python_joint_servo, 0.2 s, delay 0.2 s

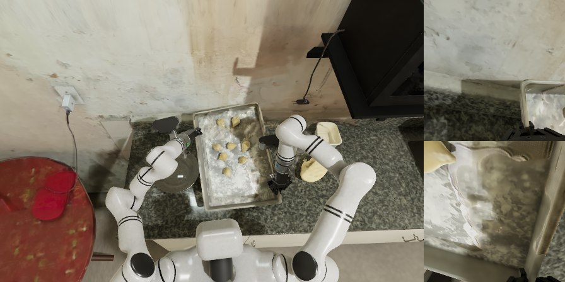R joints 82 53 -144 -72 -59 -105 211, 271 -228 140, -30 -3 -95, 18 -98 -3, 8. L joints -61 -95 87 99 142 92 -235, 532 82 191, 71 -28 -65, -4 -93 36, 8. Camera -22 25 1071, 49 -1 -87, -3 -100 -1
right.servo_j([1.436, 0.926, -2.506, -1.255, -1.035, -1.841, 3.681])
right.gripper.move(0.008)
left.servo_j([-1.070, -1.650, 1.525, 1.733, 2.487, 1.601, -4.094])
left.gripper.move(0.008)

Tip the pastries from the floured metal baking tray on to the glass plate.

right.servo_j([1.507, 0.954, -2.506, -1.220, -1.051, -1.853, 3.717])
right.gripper.move(0.000)
left.servo_j([-1.033, -1.613, 1.483, 1.751, 2.466, 1.563, -4.055])
left.gripper.move(0.000)
